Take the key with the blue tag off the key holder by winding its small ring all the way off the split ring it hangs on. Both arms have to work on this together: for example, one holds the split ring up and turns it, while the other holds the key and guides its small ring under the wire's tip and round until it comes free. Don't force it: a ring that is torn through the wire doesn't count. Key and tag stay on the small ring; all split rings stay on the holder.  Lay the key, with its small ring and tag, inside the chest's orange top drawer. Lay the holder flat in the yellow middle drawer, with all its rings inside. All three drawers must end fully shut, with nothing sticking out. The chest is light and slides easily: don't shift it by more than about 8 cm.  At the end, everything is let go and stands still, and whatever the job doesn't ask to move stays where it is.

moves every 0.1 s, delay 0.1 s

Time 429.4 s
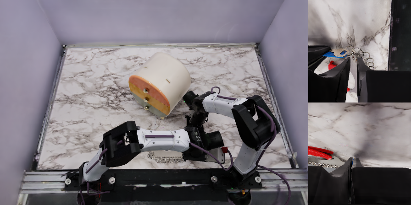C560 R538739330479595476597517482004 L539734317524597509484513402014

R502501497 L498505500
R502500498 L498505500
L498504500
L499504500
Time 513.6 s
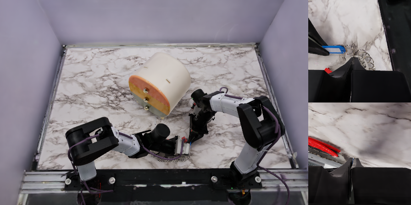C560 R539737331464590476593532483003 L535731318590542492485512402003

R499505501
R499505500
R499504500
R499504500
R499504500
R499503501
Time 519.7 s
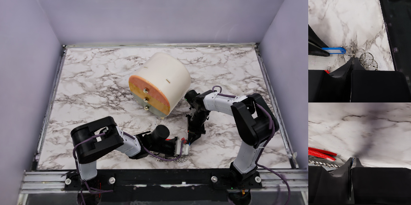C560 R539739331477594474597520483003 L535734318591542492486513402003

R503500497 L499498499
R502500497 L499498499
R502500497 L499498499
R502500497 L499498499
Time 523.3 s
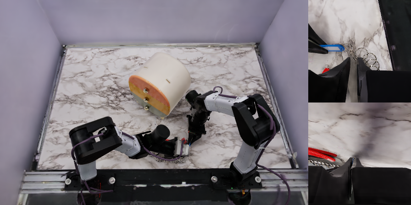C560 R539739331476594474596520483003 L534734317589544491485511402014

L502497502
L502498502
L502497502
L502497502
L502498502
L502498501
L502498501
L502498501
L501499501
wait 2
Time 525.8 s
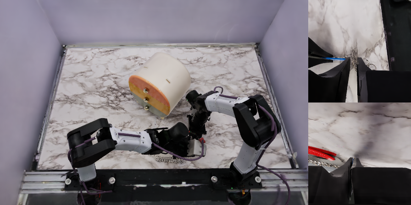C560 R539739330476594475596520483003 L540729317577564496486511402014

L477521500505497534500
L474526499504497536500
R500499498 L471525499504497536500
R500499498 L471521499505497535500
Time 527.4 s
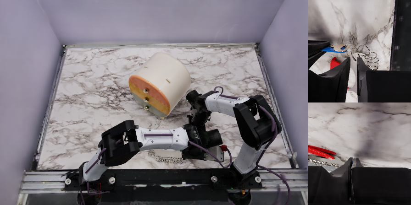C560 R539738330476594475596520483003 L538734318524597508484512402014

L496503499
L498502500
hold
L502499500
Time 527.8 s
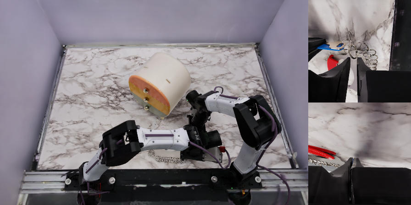C560 R539738330476594475596520483003 L536735317520598508484511402014

L502499500
L502499500
L502499500
L502499501
L502499501
L502499501
L502499501
L502499501
L502499501
L502499501
L502499501
L502499501
L502499500
L502499500500500499504
L502499500
L503499500500500498500
L503500500
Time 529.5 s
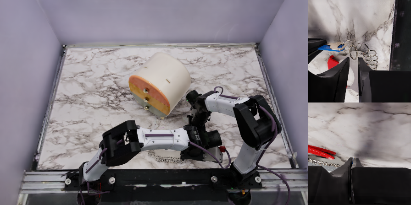C560 R539738330476594475596520483003 L536735317521597508484512402017

L504500500500500497500
L503500500
L502500499
R500500499 L501501499499501499500
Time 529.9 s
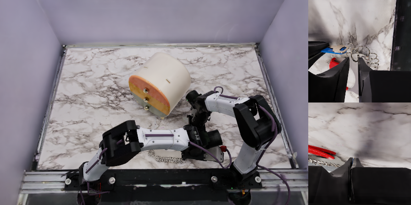C560 R539738330476594475596520483003 L538734318523597509484513402017

hold
L499501498
L499501498
L498501498
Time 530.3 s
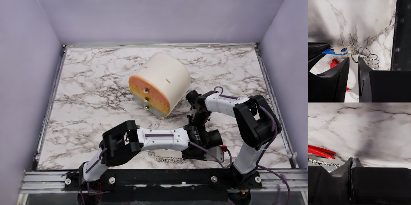C560 R539738330476594475596520483003 L538734318524597509484513402017

L498501498
L498501498
L498501498
L498501498
L498501499
L497501499
hold
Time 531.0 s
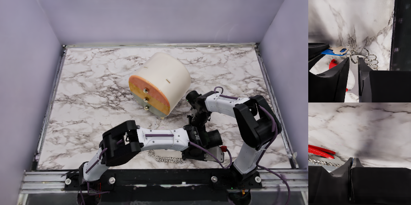C560 R539738330476594475596520483003 L538735317524597508484512402017

hold
L501498501
L501497501
L501497501
L501497500
L501497500
L501498500
L501497501
L501498501
L501498501
L501498500
L501498500
L501498500
L501498500
L501498500
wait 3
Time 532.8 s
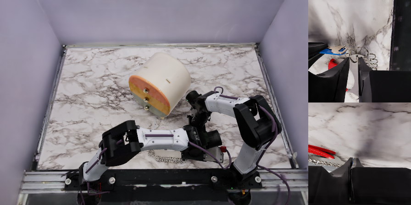C560 R539738330476594475596520483003 L538735317524597508483512402017

R500500500
R499499499
R499499498
R499499498
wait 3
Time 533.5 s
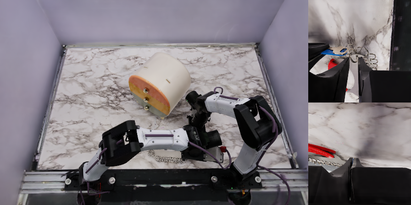C560 R539738329476594475596520483003 L538735317524597508483512402017

hold
L500500501500499499495
L500500501500499499495
L500500501500499500495
L500501500500500500495
L500502500500500500495
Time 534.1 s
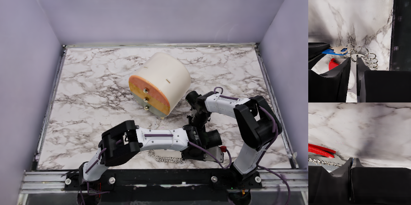C560 R539738329476594475596520483003 L538734317524597508483512402012

L500502500500500500495
L500502500500500500495
L500502500500500500495
hold
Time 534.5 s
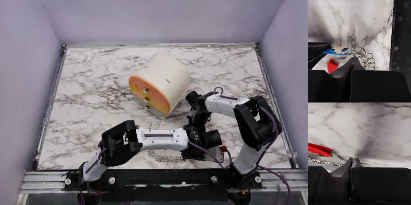C560 R539738329476594474596520483003 L538734317525597508484512402002

hold
hold
L499502499500500501508
L499502499
L499502500
L498502500
L498502500
L498502500
L499502500
L499502500
L499501500
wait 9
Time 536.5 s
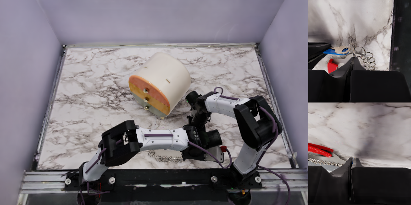C560 R539738329476594474596520483003 L538734317525597508484512402002

hold
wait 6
R500499501
R500498500
R500497500
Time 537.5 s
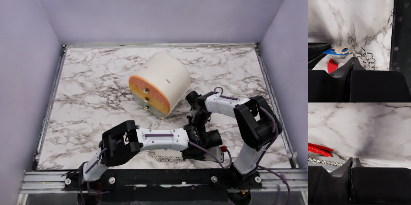C560 R539738329476594475596520483003 L538734317524597508483512402002

R500496500
R500496500
R500495499
R501496498
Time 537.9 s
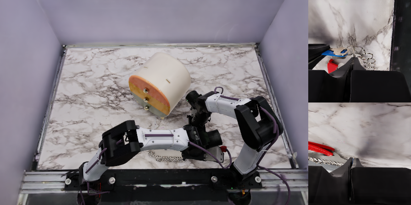C560 R539738330475594476596521483003 L538734317524597508484512402002

R501497497
R501498498
R501498498
R501498498
R501498498
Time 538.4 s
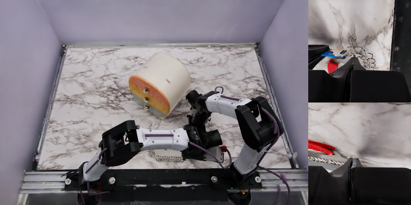C560 R539737330475594476596521483003 L538734317524597508484512402002

R501499498
hold
hold
hold
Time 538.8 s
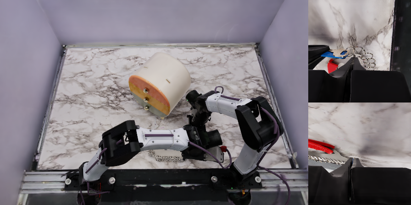C560 R539737329476594475596520483003 L538734317524597508484512402002

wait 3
R501501501
R501501503
R501501504
R501501505
R501502506
R501503506
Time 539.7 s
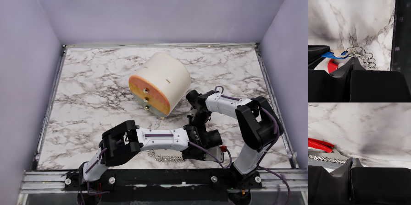C560 R539736329476594474596520483003 L538734318524597509484513402002

R501504506
R501505506
R501506506
R501507506
R501508506
R502508506
R502508506
R502508506
R501508506
R501508506
R501507505
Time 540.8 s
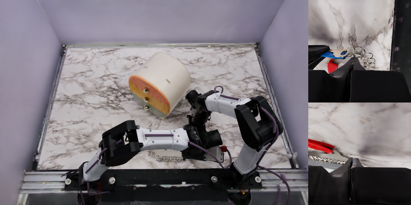C560 R539737329476594474597520483003 L538734317524597508484512402002

R501504504
R501502502
hold
hold
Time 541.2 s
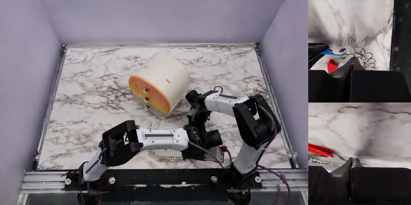C560 R539738330476594474597520483003 L538734317524597508484512402002

hold
L499500500500500497500
L499500500500500495500
R501500500501501500498 L498499500499501490500
R500500500501501501498 L498499499498502486500
L498499497497503483500
R501500500 L499498497496504483500
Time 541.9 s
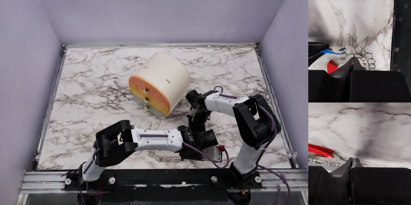C560 R539738330476594474596521483003 L538734317534594508485514402002

R501501499500500502498 L500498496495505483500
R501501498 L500497496496505483500
R501500498 L501497495496505485500
R501499498 L501497495497505487500
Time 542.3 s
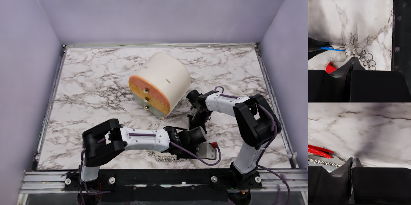C560 R539739331474593475596522482003 L537734318549587505487513402002

R501499498 L501497495498505492500
R501499498 L501497495499505495500
L501498495499505497500
L500498496499504498500
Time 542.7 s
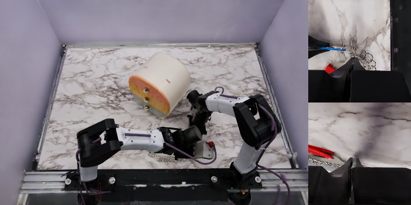C560 R539739330474593475596522483003 L537734317556583503487512402002

L499498496500504498500
L499498497500503499500
L499498497
L498498498
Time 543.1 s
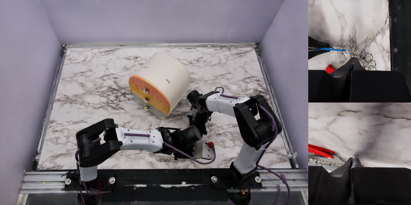C560 R539739330474593475596523484003 L537734317557582502485513402002

L498498499
L498498499
L499498499
L499498499
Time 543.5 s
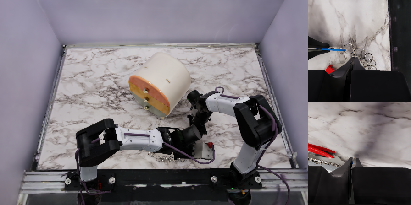C560 R539739330473593475596523484003 L537733317557582502484513402002

L499498499
L499498499
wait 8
R500500501501500501498 L500499500499500497500
L500499500499501495500
L500499500498501490500
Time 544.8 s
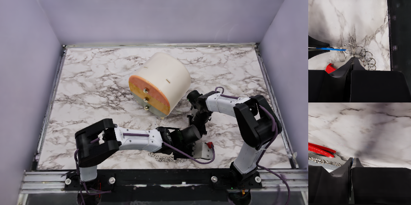C560 R539738330473593475596524483003 L536733317558582501484513402002

R500501500501500502498 L501499499497502485500
L501499499497502482500
R502502499500500502498 L502498499497503481500
R502502500 L504498499497503484500
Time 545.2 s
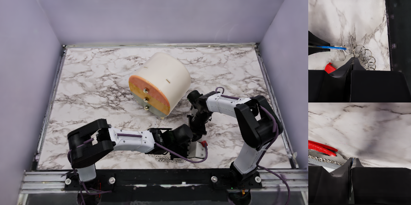C560 R538738330471592475595525483003 L535732317566575500485513402002

R503502501 L505498499497502486500
R503503501 L506498498498502490500
R502502501 L505498499499501493500
R501502501 L504498500499500496500
